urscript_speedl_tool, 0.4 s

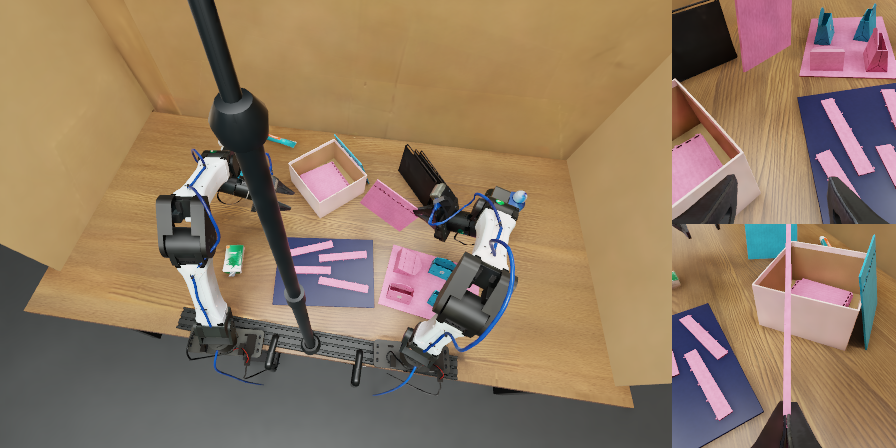R 228 788 449, -77 43 47, 53 2 85, 2. L -123 822 505, 92 39 -8, -13 10 -99, 45. Camera 1003, 1 89 46, 100 -1 0

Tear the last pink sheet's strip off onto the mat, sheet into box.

speedl(in_tool([0.035, -0.048, 0.117, 0.43, 0.15, -0.29]), a=5) # right
rq_move(255) # right
speedl(in_tool([-0.006, -0.002, 0.050, 0.00, 0.00, 0.00]), a=5) # left
rq_move(136) # left
